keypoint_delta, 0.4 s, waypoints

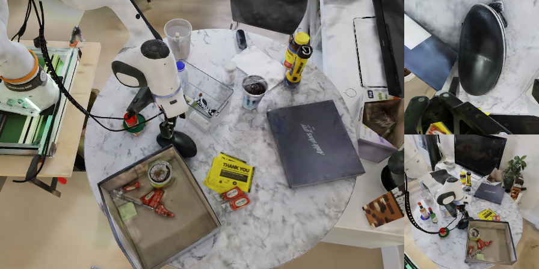R -88 864 460, 8 99 -12, 36 8 93, 88. Camera 974, 0 89 45, 100 0 0

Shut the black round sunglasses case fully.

R458517505527496496531492485
